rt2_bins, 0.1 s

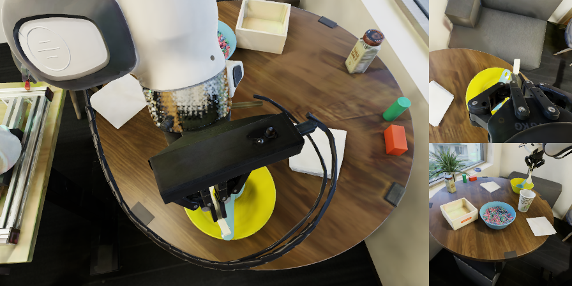R 616 -278 161, 14 -45 -88, -95 -31 0, 9. Camera 604 -373 563, 3 45 -89, 100 -7 0

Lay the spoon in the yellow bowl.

0 129 128 120 128 128 128 255
